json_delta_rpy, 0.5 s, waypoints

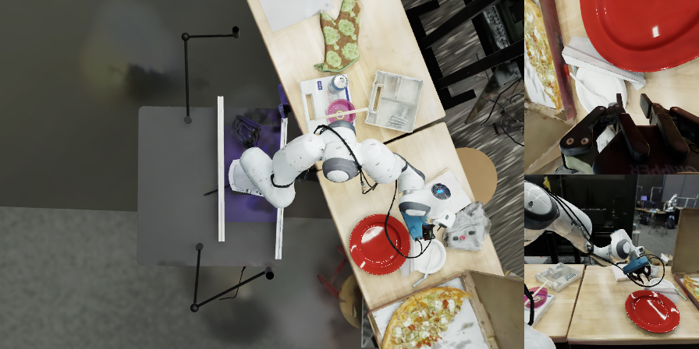R 647 -227 63, 10 -56 -83, -21 80 -56, 35. Camera -68 25 1988, 3 -1 -100, 100 1 3

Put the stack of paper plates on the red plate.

{"arm": {"position": {"x": 18.4, "y": 0.0, "z": 1.6}, "rotation": {"roll": 0.7, "pitch": -1.9, "yaw": 1.8}}}
